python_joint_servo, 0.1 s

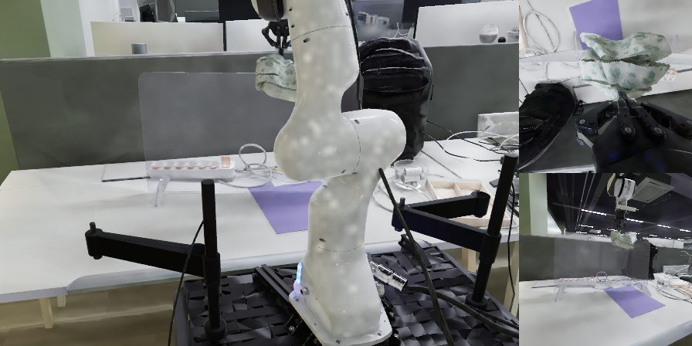R joints 13 24 -26 -74 12 100 -2, 691 -68 439, 7 0 -100, 19 98 2, 3. Camera -724 307 683, 89 -19 -40, -21 -98 0
arm.servo_j([0.232, 0.421, -0.454, -1.286, 0.215, 1.738, -0.032])
arm.gripper.move(0.003)

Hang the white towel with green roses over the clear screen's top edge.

arm.servo_j([0.230, 0.425, -0.453, -1.289, 0.221, 1.766, -0.034])
arm.gripper.move(0.000)
